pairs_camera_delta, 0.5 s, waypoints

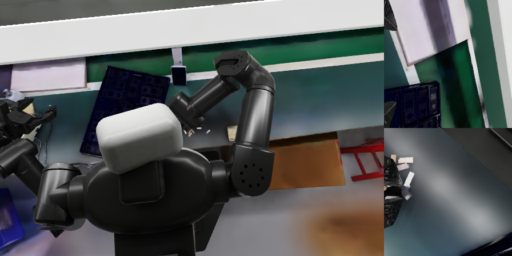R -40 -7 1202, -1 19 98, -76 -63 12, 16. L -581 -106 989, 23 -63 74, 96 27 -6, 92. Camera 1197, 0 -20 -98

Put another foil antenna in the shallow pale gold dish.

R: position x=+0 y=+1 z=+3 rotation rx=-0.1 ry=-0.1 rz=-0.2 grip=-5
